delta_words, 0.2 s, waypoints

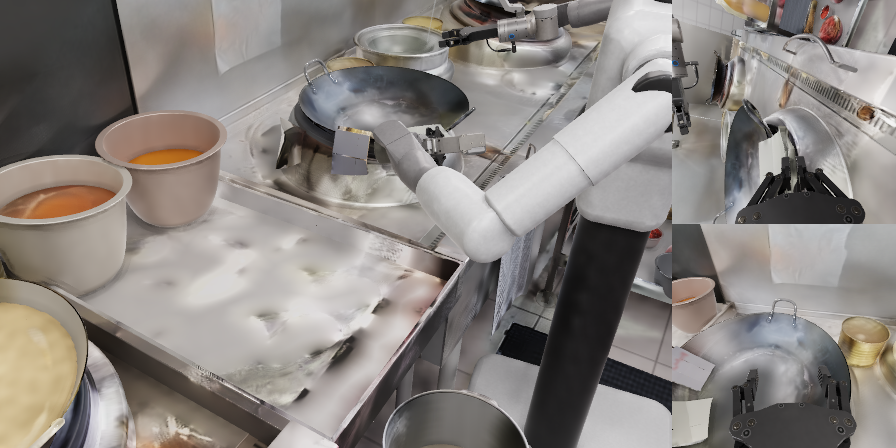R 288 529 1641, -94 24 24, 25 2 97, 70. L 245 656 1269, 50 39 77, 9 86 -50, 8. Camera 875, 0 56 83, 100 0 0

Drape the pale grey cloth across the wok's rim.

R right 0 open 1 L down 3 tipleft 1 close 8
